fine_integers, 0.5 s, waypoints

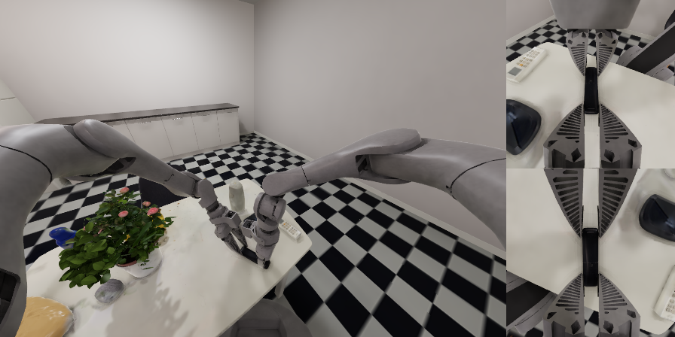R 345 -21 20, 0 1 -100, 88 -48 0, 34. L 398 75 20, -26 -47 -84, -88 48 0, 34. Base. Camera 49 24 678, 84 0 -54, 0 -100 0
34547,-2057,2038,-26997,-16018,-92,3370,39767,7550,2008,13434,-22572,3900,3435,0,0,0

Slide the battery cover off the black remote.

33946,-2656,2038,-26994,-16018,-56,2884,39795,7585,2000,13307,-22676,3876,2416,-1,-2,-5
